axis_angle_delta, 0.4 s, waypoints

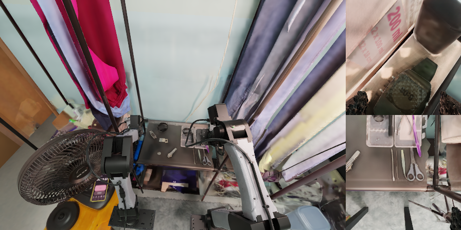R 275 -139 302, 46 -1 -89, -1 -100 1, 94. L 461 310 67, 58 39 -72, 57 -82 1, 66. Camera -108 18 843, 70 3 -72, 8 -100 4

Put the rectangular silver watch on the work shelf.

right position: 0.0 0.0 0.0
left position: 0.5 0.1 -0.5; rotation: -0.45 0.73 -0.50 0.5; gripper: 6.3
